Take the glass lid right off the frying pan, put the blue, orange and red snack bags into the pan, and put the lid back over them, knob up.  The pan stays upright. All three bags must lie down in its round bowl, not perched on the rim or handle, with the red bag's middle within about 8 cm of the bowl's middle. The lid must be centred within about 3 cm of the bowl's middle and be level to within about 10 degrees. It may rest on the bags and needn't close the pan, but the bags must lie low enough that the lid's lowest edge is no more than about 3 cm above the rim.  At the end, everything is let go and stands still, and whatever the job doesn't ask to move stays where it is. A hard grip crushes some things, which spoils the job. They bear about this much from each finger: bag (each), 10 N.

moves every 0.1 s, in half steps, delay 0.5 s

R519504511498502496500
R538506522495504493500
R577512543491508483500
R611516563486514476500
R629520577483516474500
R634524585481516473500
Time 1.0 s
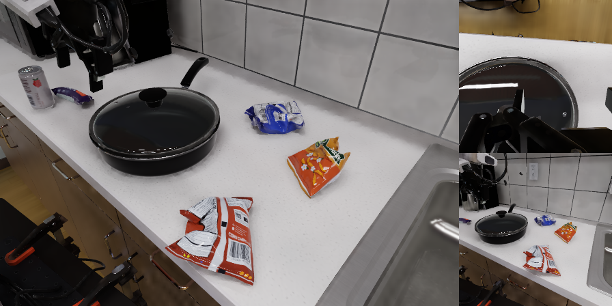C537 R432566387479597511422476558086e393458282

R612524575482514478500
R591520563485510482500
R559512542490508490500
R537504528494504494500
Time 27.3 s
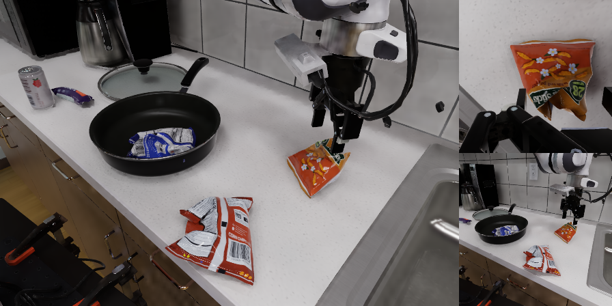C537 R544591376499600499481500598081e446475331

R517510510504498498481
R517510510504498498490
R518510508
R517510507
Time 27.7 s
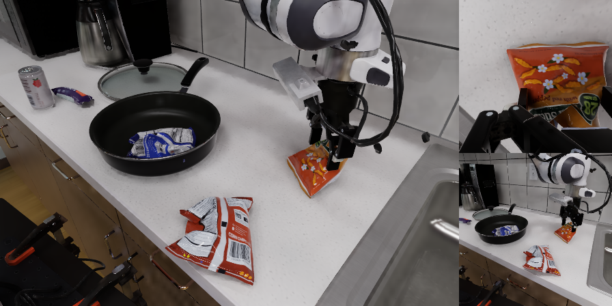C537 R544600375499600499481501598074e448478333

R513508505
R510508503
R508506502
R504506500
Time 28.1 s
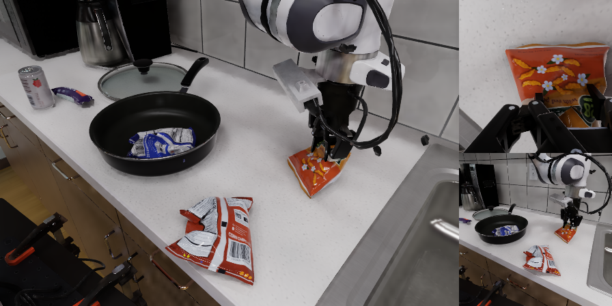C537 R544600376499600499481500598050e449478334

R500506500
R498482499
R497458498
R495414497
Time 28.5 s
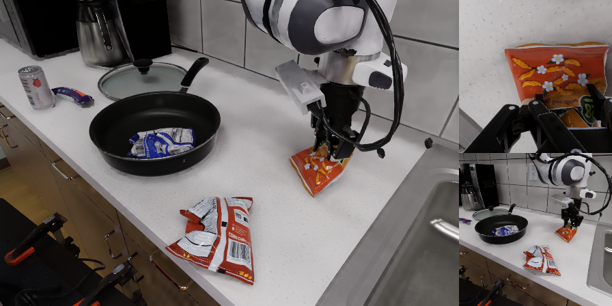C537 R546600377500600501481499598050e449479334

R490372494
R475346495
R461336496
R425368510495482502500
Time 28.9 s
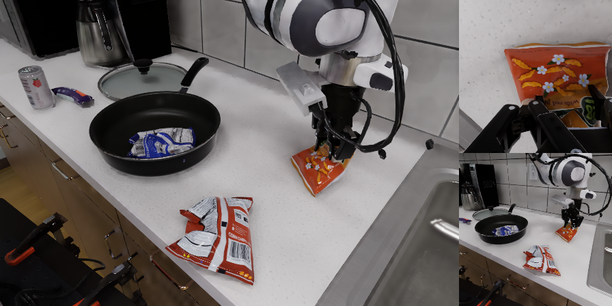C537 R547601377500600500480500598050e450479334

R397404524493464501500
R361446543493448501500
R337474553493438501500
R324484555495434502500
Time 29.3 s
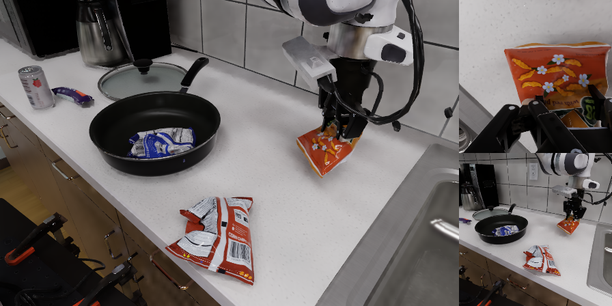C537 R548588379501600503480498598050e447476332

R325484553497432498500
R329482550498432496500
R333482548498432496500
R334482549498432495500
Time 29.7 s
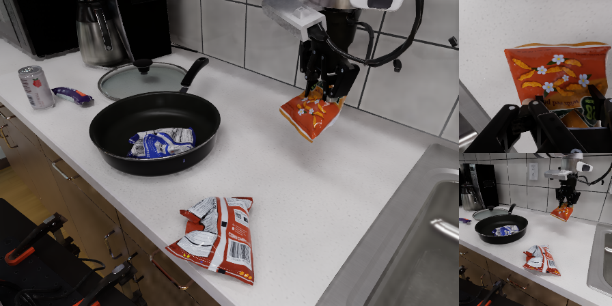C537 R537575386500600502463498593050e438470329

R337482548498430495500
R349484543498432495500
R362488537498436495500
R396492522499448493500
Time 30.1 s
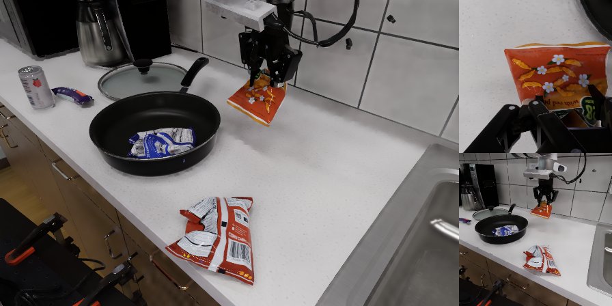C537 R513575400498600501434497575050e430465327

R424498508499460493500
R453510494498476492500
R467520488497486494500
R479514484498492495500
